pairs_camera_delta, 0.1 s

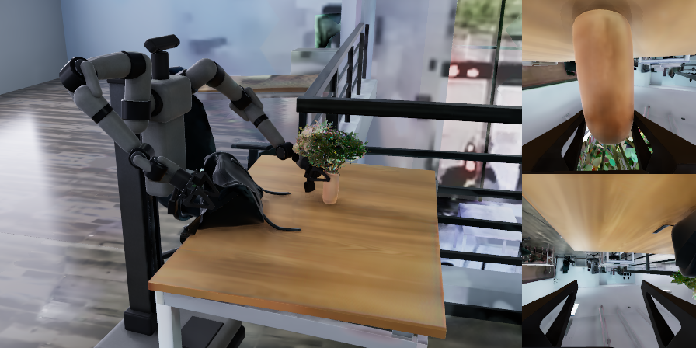R -141 75 1609, 84 53 12, 9 -34 93, 89. L 268 10 2052, 71 43 -56, 69 -25 68, 57. Camera 817, 0 -94 -34

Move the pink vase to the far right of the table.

R: position x=+0 y=+0 z=+0 grip=+1 | L: position x=+0 y=-22 z=-8 rotation rx=+0.2 ry=-0.1 rz=-0.2 grip=-41
